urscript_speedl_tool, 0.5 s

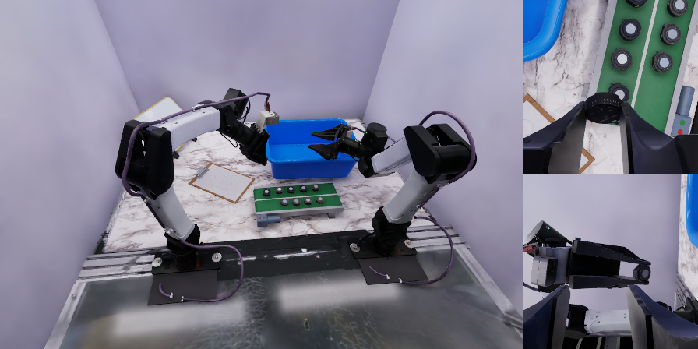R 185 492 701, -88 -5 48, -9 99 -5, 46. L 6 523 640, 75 65 15, 32 -16 -93, 27. Camera 710, 0 68 73, 100 0 0

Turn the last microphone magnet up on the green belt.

speedl(in_tool([-0.039, 0.000, 0.055, 0.00, -0.01, -0.01]), a=5) # right
rq_move(126) # right
speedl(in_tool([0.052, -0.048, -0.013, -0.18, 0.64, 0.20]), a=5) # left
rq_move(214) # left
